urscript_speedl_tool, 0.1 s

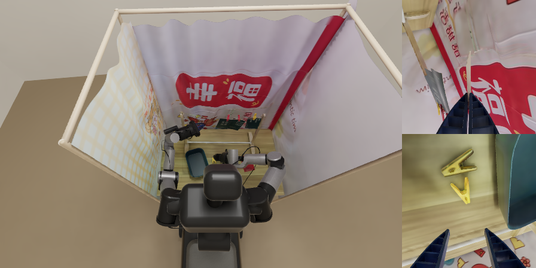R 104 1354 516, -31 88 35, -95 -31 -4, 46. L 0 1126 685, 79 28 55, -47 -30 83, 2. Camera 1456, -2 88 47, 100 2 0

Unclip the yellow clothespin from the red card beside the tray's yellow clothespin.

speedl(in_tool([-0.099, 0.006, -0.156, -0.08, 0.02, 0.68]), a=5) # right
rq_move(140) # right
speedl(in_tool([0.000, 0.000, 0.000, 0.00, 0.00, 0.00]), a=5) # left
rq_move(254) # left
